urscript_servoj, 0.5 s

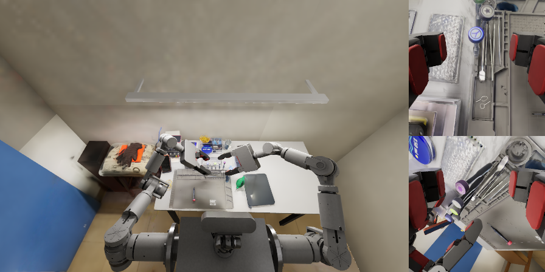R joints 21 85 -47 -63 -11 -37 -111, 559 -78 95, 18 60 -78, -76 -42 -49, 106. L joints -146 -98 116 -62 -49 93 48, 555 49 93, 3 -60 -80, -100 -2 -2, 106. Camera -59 67 1219, 63 1 -78, 1 -100 0
servoj([0.3651, 1.4891, -0.8121, -1.0917, -0.2002, -0.6523, -1.9289]) # right
rq_move(0) # right
servoj([-2.5549, -1.7065, 2.0237, -1.0897, -0.8596, 1.6268, 0.8435]) # left
rq_move(0) # left

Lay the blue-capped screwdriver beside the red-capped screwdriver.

servoj([-2.5400, -1.7096, 2.0282, -1.0872, -0.8498, 1.6071, 0.8523]) # left
rq_move(96) # left
